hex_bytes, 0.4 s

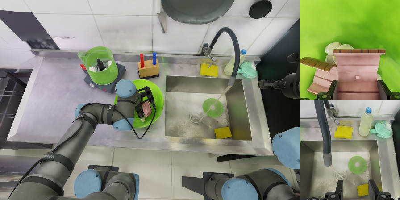R 432 552 295, 1 87 48, 100 1 -6, 40. L -51 883 318, 16 98 6, 36 0 -93, 60. Camera 1223, 0 92 39, 100 0 0

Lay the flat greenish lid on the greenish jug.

8008008008008008008B283181777A8027ED7842D0
